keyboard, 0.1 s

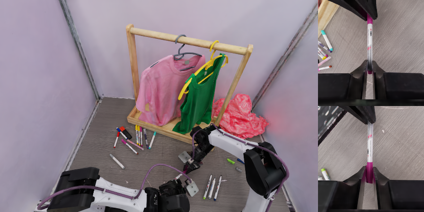R 142 786 303, -61 65 -45, -58 1 81, 13. L 68 783 243, 43 56 70, 49 51 -71, 9. Camera 864, 1 73 69, 100 -1 0

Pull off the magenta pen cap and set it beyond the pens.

R> d5 w2 l1 x13 L> a5 f1 s1 j1 x9
